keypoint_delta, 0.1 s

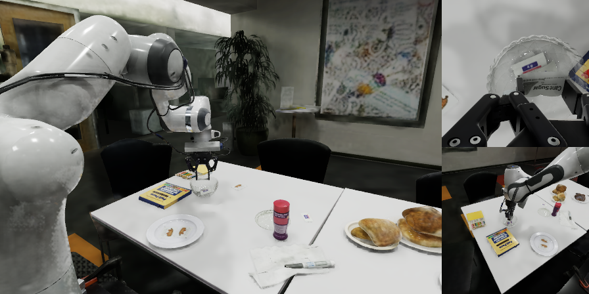R -92 430 1022, -1 100 -2, -100 -1 0, 49. Camera 509, -1 28 96, 100 3 0

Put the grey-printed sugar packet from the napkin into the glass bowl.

R501521508490500504512501503
